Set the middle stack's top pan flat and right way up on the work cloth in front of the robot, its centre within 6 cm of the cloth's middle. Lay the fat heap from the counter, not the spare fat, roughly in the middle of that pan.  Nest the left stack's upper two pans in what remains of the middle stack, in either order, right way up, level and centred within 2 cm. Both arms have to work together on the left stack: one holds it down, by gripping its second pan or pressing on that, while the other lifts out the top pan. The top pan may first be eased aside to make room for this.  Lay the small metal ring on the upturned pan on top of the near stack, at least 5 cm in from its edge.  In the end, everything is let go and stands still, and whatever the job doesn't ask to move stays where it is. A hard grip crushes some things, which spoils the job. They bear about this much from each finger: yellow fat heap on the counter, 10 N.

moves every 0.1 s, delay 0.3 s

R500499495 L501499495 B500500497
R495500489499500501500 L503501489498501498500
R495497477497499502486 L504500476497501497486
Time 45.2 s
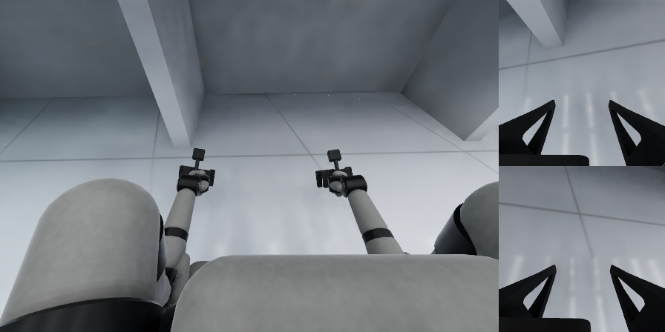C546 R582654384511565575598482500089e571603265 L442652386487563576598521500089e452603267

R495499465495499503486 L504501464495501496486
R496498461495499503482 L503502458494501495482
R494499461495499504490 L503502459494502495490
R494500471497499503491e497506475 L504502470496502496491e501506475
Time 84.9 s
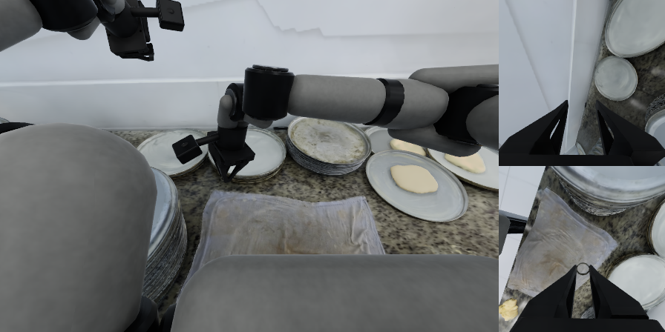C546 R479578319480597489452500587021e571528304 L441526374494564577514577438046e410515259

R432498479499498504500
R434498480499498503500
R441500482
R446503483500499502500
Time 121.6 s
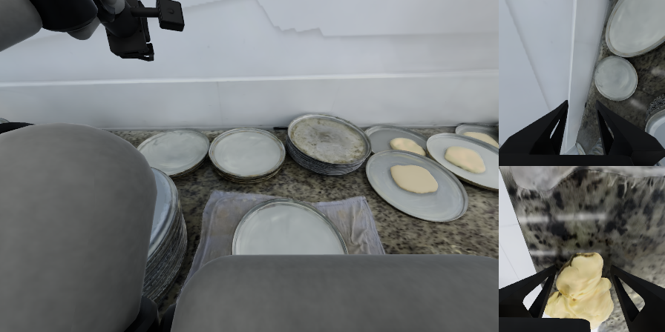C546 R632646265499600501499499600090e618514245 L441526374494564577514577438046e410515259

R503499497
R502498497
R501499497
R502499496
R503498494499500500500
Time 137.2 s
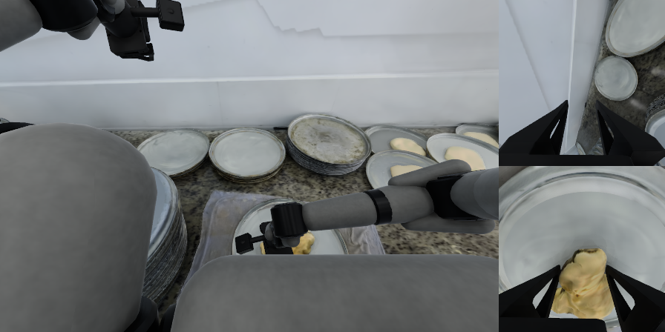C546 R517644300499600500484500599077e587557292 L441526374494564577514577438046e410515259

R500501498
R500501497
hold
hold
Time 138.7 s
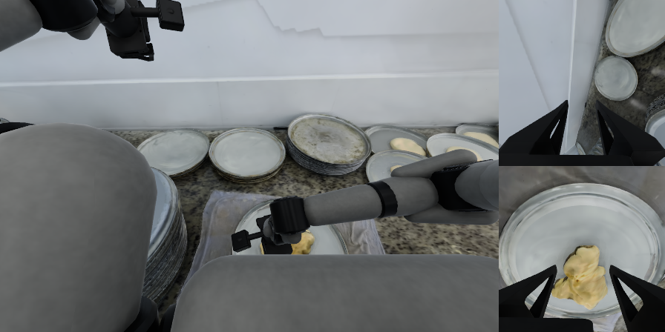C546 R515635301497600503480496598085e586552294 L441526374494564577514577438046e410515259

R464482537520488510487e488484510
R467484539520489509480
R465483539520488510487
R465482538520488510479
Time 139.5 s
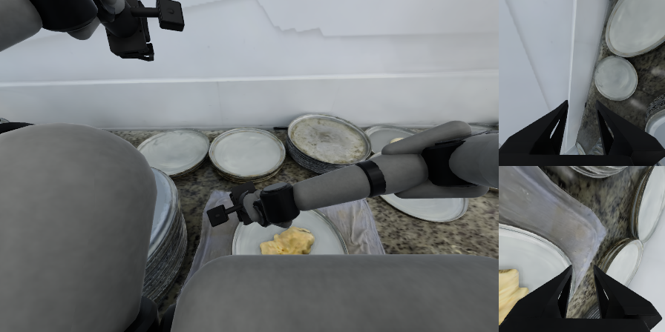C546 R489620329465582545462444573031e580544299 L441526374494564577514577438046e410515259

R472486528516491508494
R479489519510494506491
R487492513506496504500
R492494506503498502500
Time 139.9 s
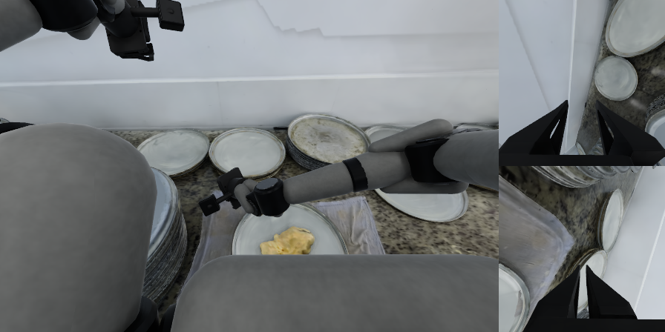C546 R477615343448563557460423549006e575545301 L441526374494564577514577438046e410515259

R497496503
R498496501
R499497502
R499497502
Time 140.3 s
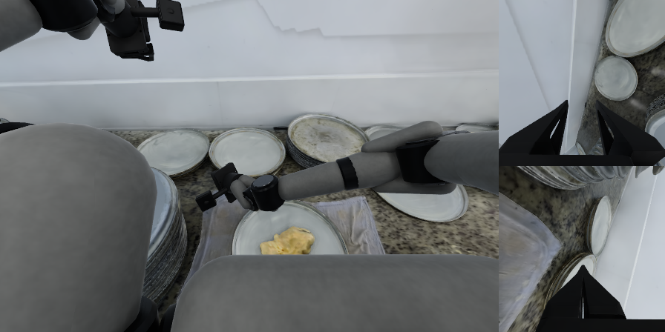C546 R472613347442557559461418541000e573546302 L441526374494564577514577438046e410515259

R499497501
R499497501
R500498501
hold
hold
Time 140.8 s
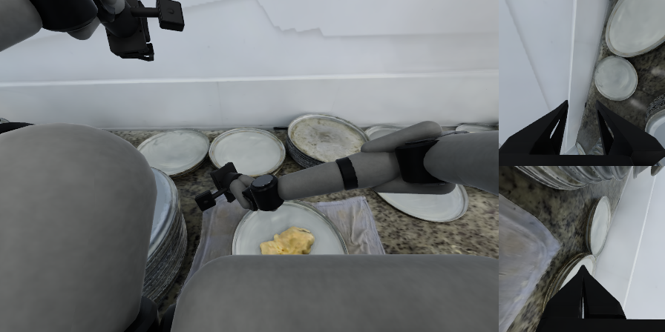C546 R472613347442556559461417541000e572546302 L441526374494564577514577438046e410515259

B504504500
B507508499
B509512498
B511515498
B511515498
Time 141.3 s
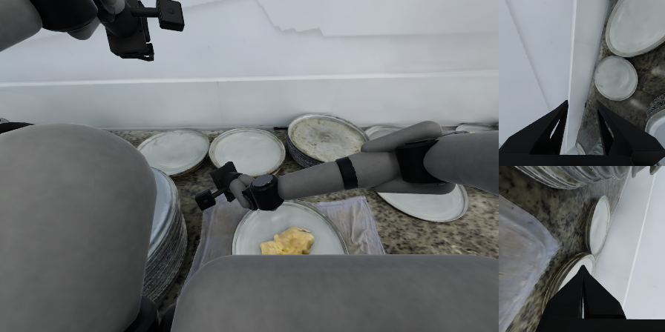C546 R472612348442556559461417540000e572546302 L441526374494564577514577438046e409515259

B512515498
B512515497
B512515497
B512515497
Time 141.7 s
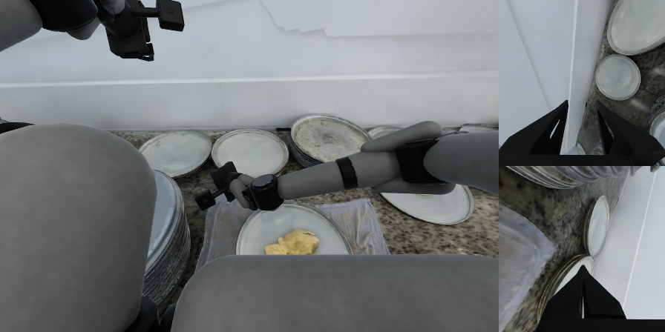C546 R470621348442556559461417540000e571554302 L439534374494564577515577438046e408523259

B512515497
B512515497
B512516497
B512516497
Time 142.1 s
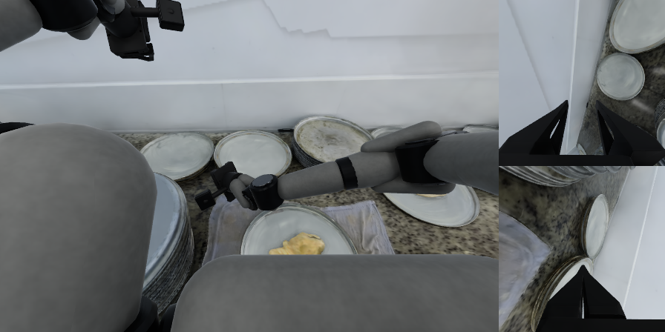C546 R470617349443556560461417541000e571551303 L440530376495564577514577437046e408519261

B512516497
B512515497
B511515498
B511515498
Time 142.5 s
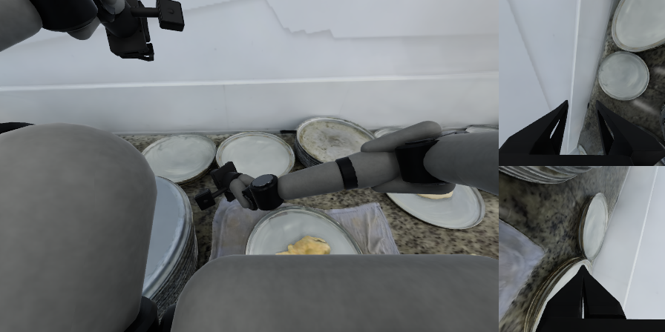C547 R469620350442556559461417540000e569554304 L438534376494564577515577438046e407523260

B511515497
B512515497
B512515497
B512515497
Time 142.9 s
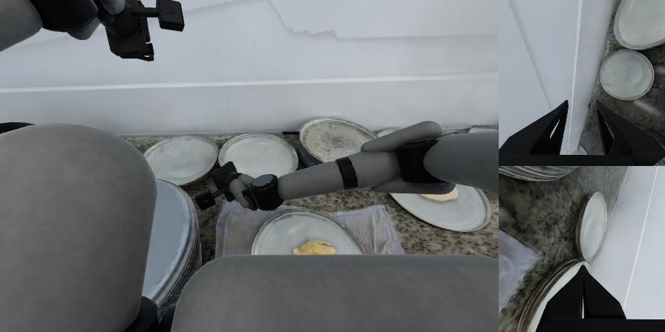C546 R471618351442556559461417540000e572552305 L440532377494564577515577438046e409521262

B512516497
B512516497
B509512498
B506507499
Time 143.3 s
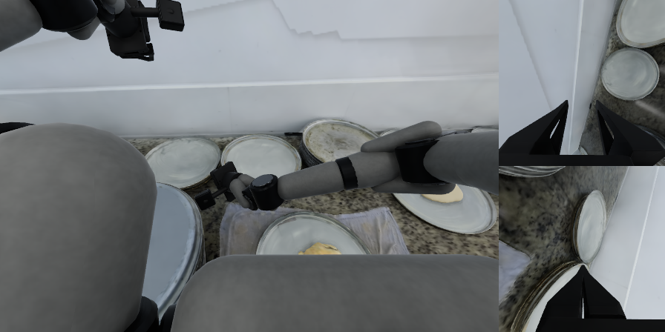C545 R471616352442556559461417540000e572550306 L440530378494564577515577438046e409518263

hold
hold
hold
hold
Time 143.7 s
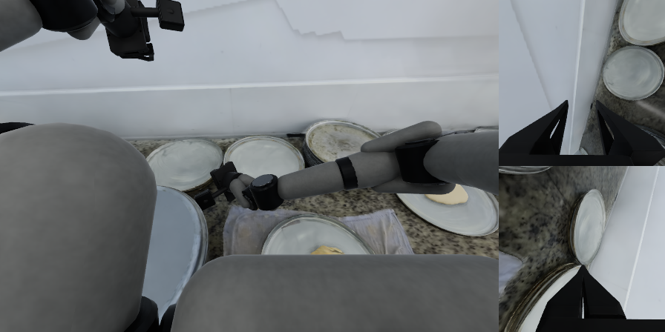C546 R471617351442556560461417540000e571551305 L440531378494564577514577437046e408520262

L499500501e500500500
L496502505500501500500e500502501
L491507510499502500500e500505503
L483513516497502499500e500508505
L480520518496503499500e500510508
L479526519495505499500e500513509
L476533519494506500500e501514510
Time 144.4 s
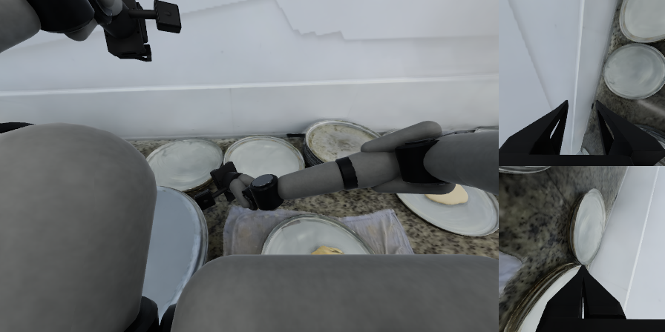C546 R471617351442556560461417540000e571551304 L436534381495565576512576436046e408521263

L473546517491505501500e502516512
L474556514489506502500e503516513
L477562509488509503500e504516514
L478567502486510504500e505516514
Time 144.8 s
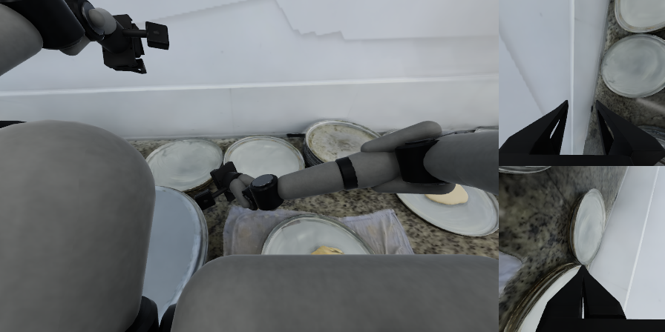C546 R471617351442556560461417540000e571551304 L425547388500572570507570429046e409526267

L481574494484510504500e506516514
L484579486482511505500e507516514
L487580479481512505500e508516514
L489575473481513505500e508514514
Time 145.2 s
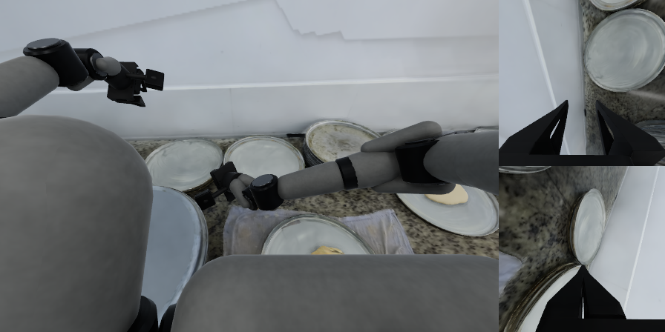C546 R471617351442556560461417540000e571551304 L415576389503584554493554416046e411532272

L491570467481513504500e508513512
L493562463482513504500e508511511
L494553463483512504500e508509510
L495543465485511503500e507508509
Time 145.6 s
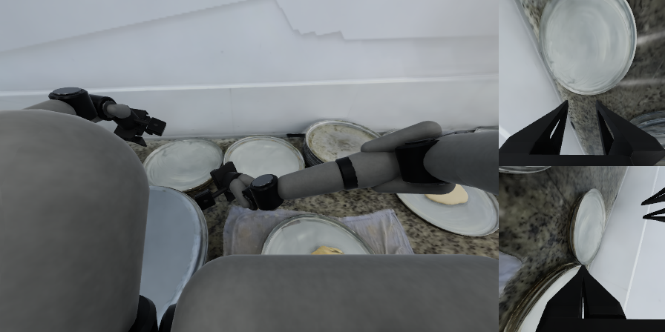C546 R471617351442556560461417540000e571551304 L409608378504596528473528408046e413538277

L496532471488509502500e506506508
L497522478491506502500e505504506
L499512488494504502500e503502504
L501503496498502501500e502501502
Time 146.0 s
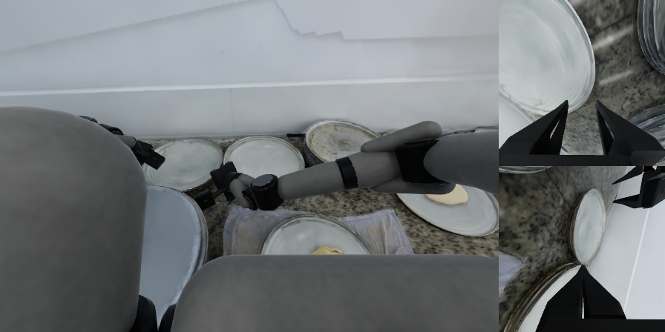C546 R471617351442556560461417540000e571551304 L406628363502600506459506409046e416542280

hold
hold
hold
hold
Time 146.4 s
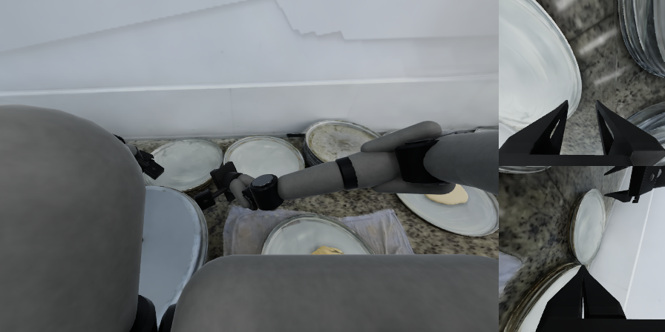C546 R471617351442556560461417540000e571551304 L406631360500600501456501410046e417543281

hold
L501504501
L502509502
L503518502
L505527502
L505527501
L505522501
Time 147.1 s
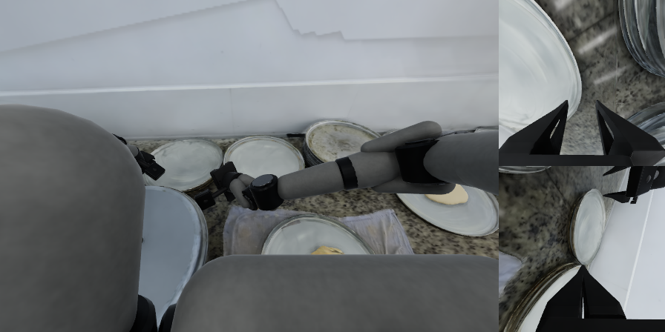C546 R471617351442556560461417540000e571551304 L406633360499600501455500411046e417544282

L504514502
L501510501
L501507500
L501506500
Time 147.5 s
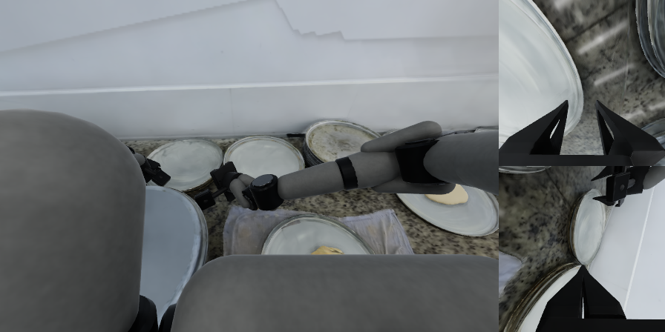C546 R471617351442556560461417540000e571551304 L407642360499600500455500411046e420550284

L501504500500500499463
L501502500500500499463
L500501500500500499477
hold
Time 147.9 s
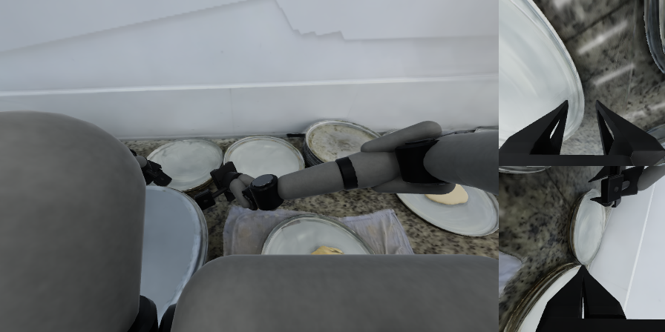C546 R471617351442556560461417540000e571551304 L407644361499600500455500411031e421551285

hold
hold
hold
hold
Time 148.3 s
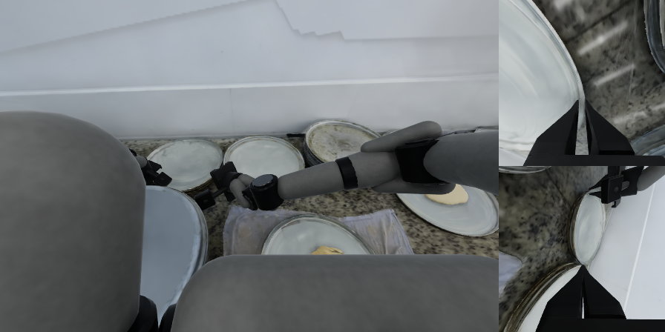C546 R471617351442556560461417540000e571551304 L407644361500600500455500411011e421552285

hold
hold
L500501499500500500490
L500501499500500500490
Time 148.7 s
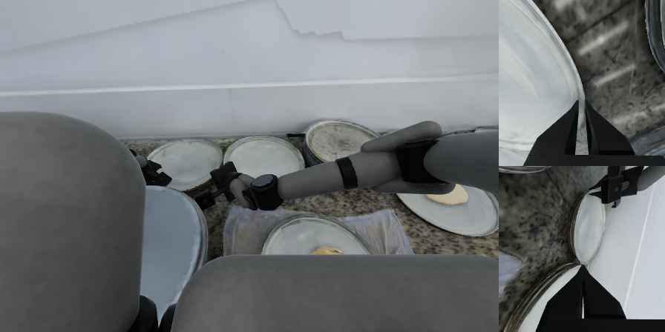C546 R471617351442556560461417540000e571551304 L407644361500600500455500411011e421552286

L500501499500500500491
hold
hold
L500498499
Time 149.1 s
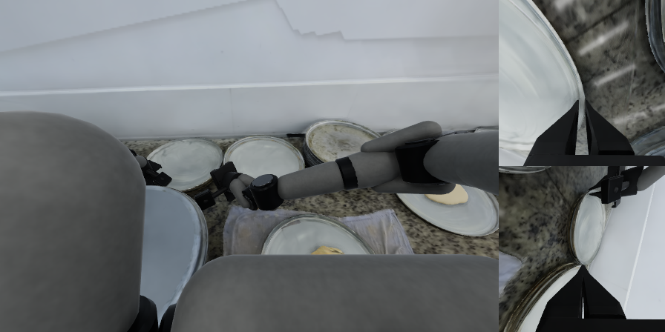C546 R471617351442556560461417540000e571551304 L407644361500600501455501411010e421552285

L500495499501500499491
L499490500504500498491
L500485500506500497491
L494483496510499496492
L492484493513499495492
L489487489515499494493
L487491486516499493494
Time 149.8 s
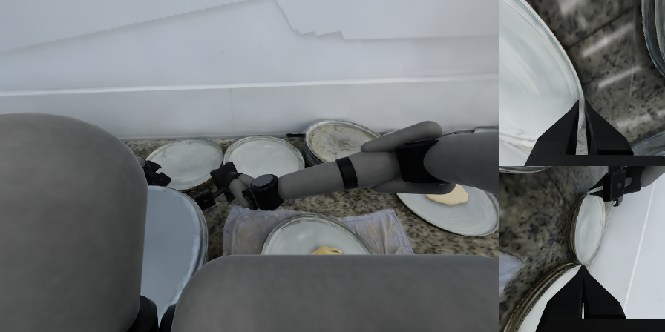C546 R471617351442556560461417540000e571551304 L409642360506599509455510411008e418549281

L489497486513500494495
L492500489510500496495
L497501495506500498496
L498502496503500499496
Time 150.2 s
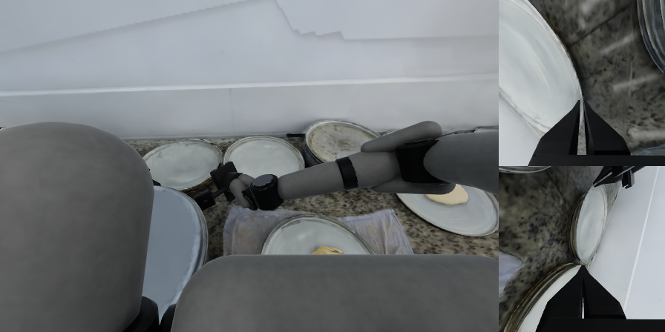C546 R471617351442556560461417540000e571551304 L406639356515595528458531415006e412544273

L499500499501500500514
L500499500500500500511
L501502503500500500509
L502505505
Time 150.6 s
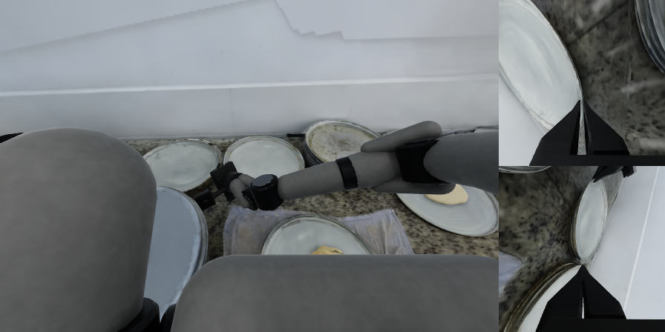C546 R471617351442556560461417540000e571551304 L405640355518591536459541418006e411544270

L500504503
L502501503
L501498502500501500485
L500498501500501501485
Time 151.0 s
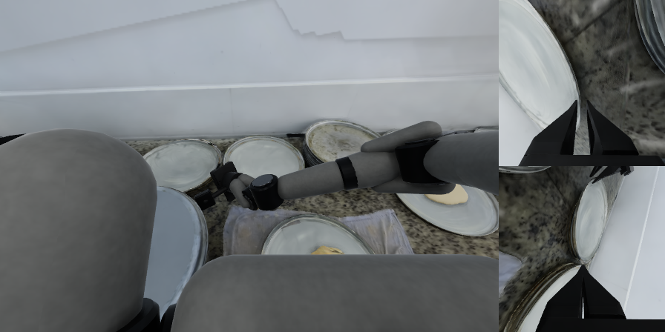C546 R471617351442556560461417540000e571551304 L404642355518592536459540418015e411545270

L500498500500500501495
L499498501500500501495
L499498502500500500495
L500498501
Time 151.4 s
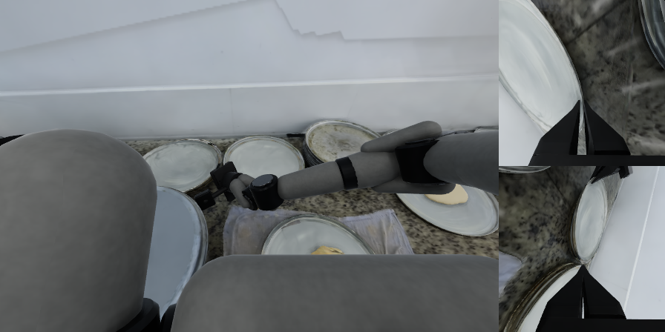C546 R471617351442556560461417540000e571551304 L405642355518591536459540418006e411546271

hold
hold
hold
hold
R496506505 L500498500
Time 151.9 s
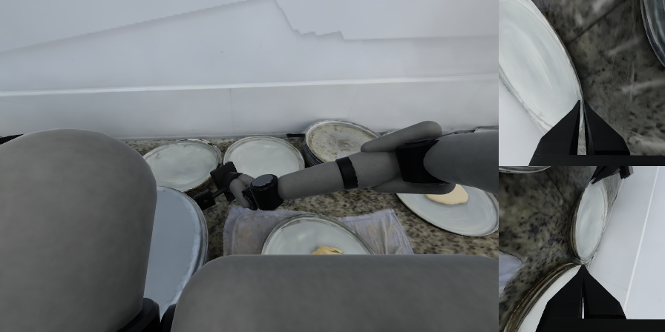C546 R471617351442556560461417540000e570552305 L405641356518591536459541418006e412545271

R493513511 L500496502
R488522518 L500491505500502500496
R484526521 L500487507501503500496
R482528522 L501485509501503499496
R482528520 L502482512502503499496
R482526517 L502484512502502499496
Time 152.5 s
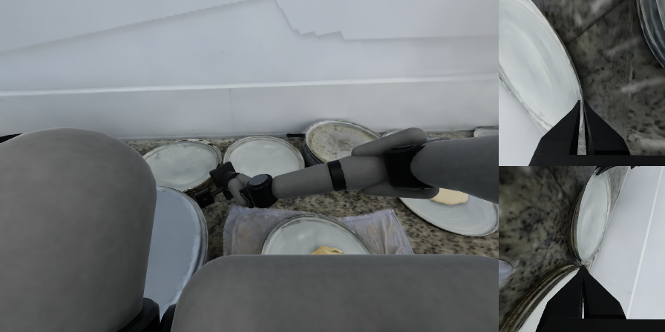C546 R468625358443556560461417540000e565556305 L404640356518592535457539418005e412545271

R482523515 L502488510
R483516512 L502493507
R484511509 L503495505
R486510508 L503496504
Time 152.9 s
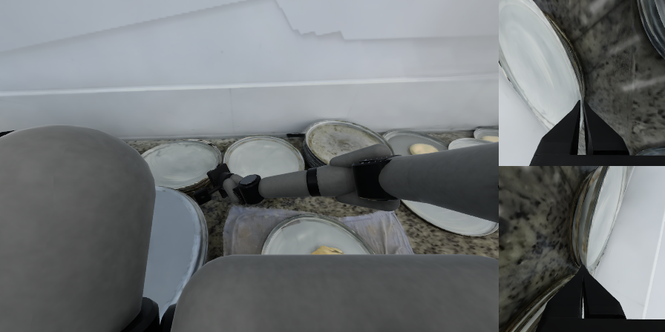C546 R463635366443556560461417541000e556563304 L404636358519592534455539420005e412544272

R487511508 L502496504
R490511505 L502496504
R492509501 L503496504
R495509499 L502496504
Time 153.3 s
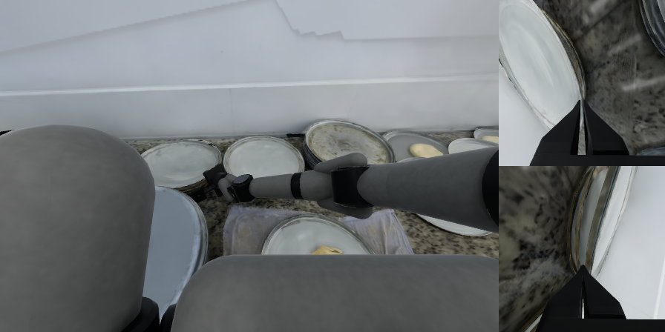C546 R458640371443557560461418541000e547567303 L404635358520592534455540420005e412544272

R498511498 L501497503
R500511498 L502498502
R501510497 L502499501
R500507497
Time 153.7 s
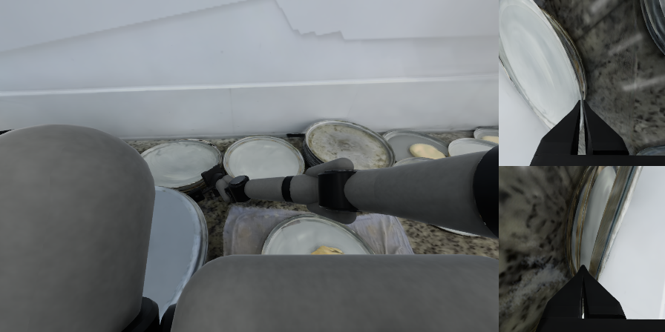C546 R455644373442555560462417539000e541568302 L404635359519592535455540420004e412544272

R501507497
R502507496
R502506496
R503506497
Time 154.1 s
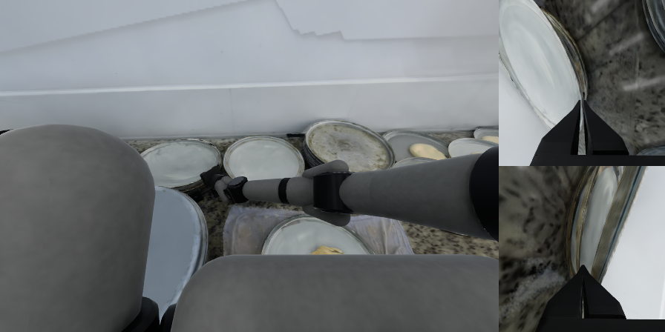C546 R454644373442554560462416539000e539569301 L404635359520592535455540420004e412544272

R503506497
R502505497
R502505497
R503505497
R503505497
R503506498 L500497500502500499497
R502507498 L501493500504500498497
R502507498 L502485501507500496497
R503506498 L501478501510499495497
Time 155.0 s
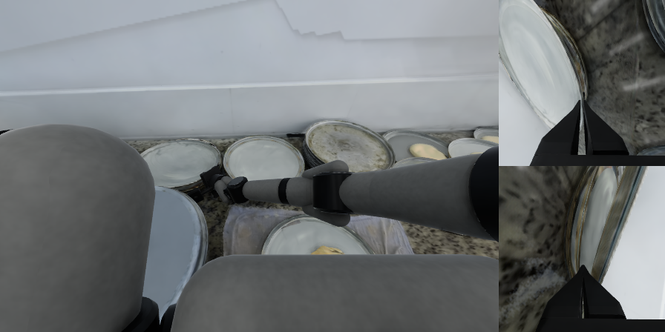C546 R454644373442554560462416539000e539569301 L404635359520591535456540420004e412544272

R503506498 L498472501511498496497
R503506498 L497468503511498495497
R503506498 L499464506511499495497
R504506498 L500460509512500495497
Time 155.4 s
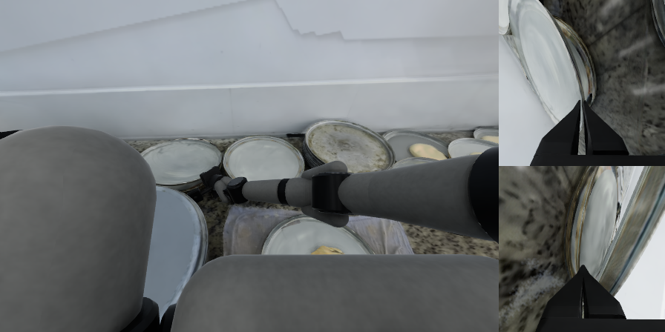C546 R454644373441554560463416539000e538569301 L407629359526585545459552425004e410540269

R504506498 L501467507510500496497
R503506498 L501475506507500497497
R503506498 L500486503504500498497
R503506498 L501491503
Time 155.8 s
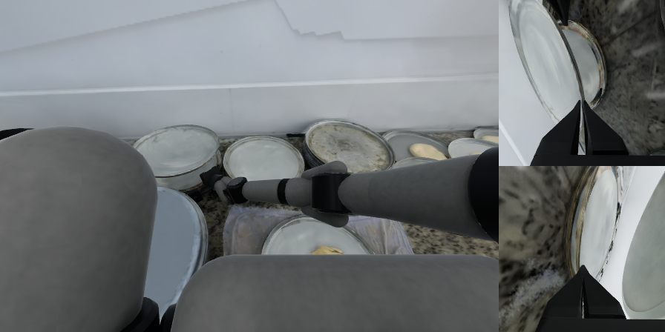C546 R454644373441554560463416539000e538569301 L407617361531577556464564432004e409535266

R503506498 L501493503
R504506498 L500493502
R504505498 L500493502
R504505498 L500493503
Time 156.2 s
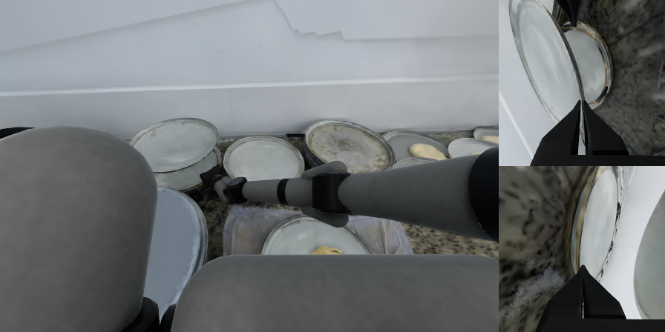C546 R454644373441554560463416539000e538569301 L407616361532575557464566434004e409533265

R503505498 L501495502
R503505498 L501495502
R504505498 L500496502
R504505498 L499498501
